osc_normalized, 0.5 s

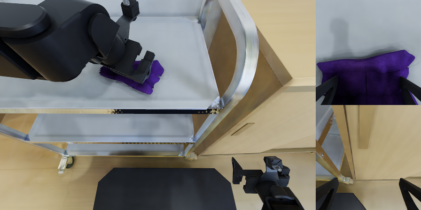R 299 -279 -213, 83 -8 -55, 0 -99 14, 99. L 487 101 28, 42 -20 -89, -45 -89 -1, 100. Base. Camera 219 27 289, 51 1 -86, 1 -100 0

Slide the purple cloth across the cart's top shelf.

[0.000, 0.000, 0.000, 0.000, 0.000, 0.000, -0.98, -0.030, 0.456, -0.004, 0.005, 0.011, 0.129, -0.99, 0.000, 0.000, 0.000]
